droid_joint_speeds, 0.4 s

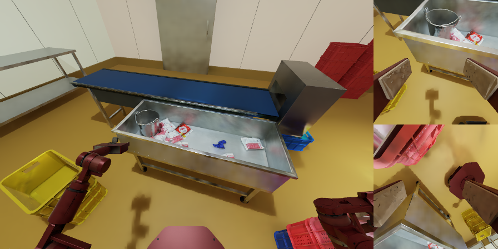R joints 139 -71 -20 -101 -54 132 37, 221 -669 339, -11 14 -98, -64 75 18, 74. L joints 58 88 -74 -89 6 66 -18, 600 409 321, 76 1 -64, 1 -100 -1, 74. Base. Camera 129 0 932, 73 0 -68, 0 -100 0

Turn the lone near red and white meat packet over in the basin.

[0.00, 0.00, 0.00, 0.00, 0.00, 0.00, 0.00, 0.00, 0.00, 0.00, 0.00, 0.00, 0.00, 0.00, 0.00, 0.00, 0.049, 0.002, 0.055]
